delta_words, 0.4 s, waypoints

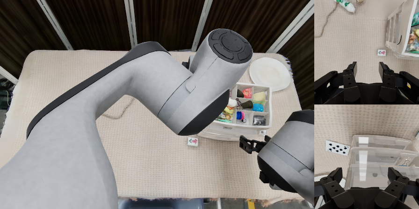R 368 694 142, -2 83 56, -100 -1 -1, 85. L 103 554 192, -3 100 2, 100 3 -8, 43. Camera 853, 2 93 37, 100 -2 0

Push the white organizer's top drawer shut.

R right 3 down 9 away 20 tipnear 1 tipright 1 open 1 L left 3 up 3 near 8 tipnear 1 cw 1 tipright 1 close 1
